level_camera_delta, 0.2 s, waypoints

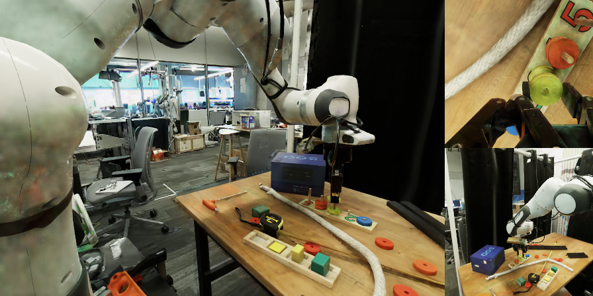R 327 290 613, 0 100 -1, 42 1 91, 36. Camera 355, -1 21 98, 100 3 0

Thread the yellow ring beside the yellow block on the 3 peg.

R505504502501500500464
